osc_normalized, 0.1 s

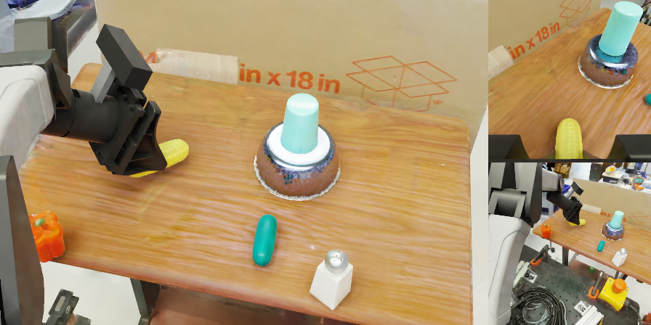R 548 108 33, 53 -60 -59, -72 -69 5, 29. Camera 80 -147 639, 62 17 -77, 27 -96 0

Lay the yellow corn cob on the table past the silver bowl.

[-0.001, -0.003, 0.006, 0.000, 0.000, 0.000, 0.38]
